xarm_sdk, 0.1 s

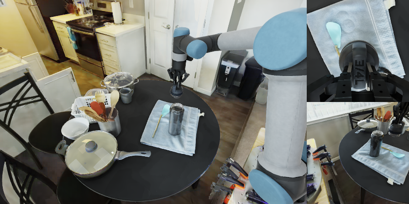R 617 -138 308, -1 0 -100, -100 -7 1, 18. Camera 200 549 826, 51 -58 -64, -76 -65 -1
arm.set_servo_cartesian([617.1, -137.6, 308.3, 179.3, 0.3, -86.1])
arm.set_gripper_position(182)

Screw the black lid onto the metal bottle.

arm.set_servo_cartesian([617.6, -136.1, 318.5, 179.6, 0.0, -86.2])
arm.set_gripper_position(4)
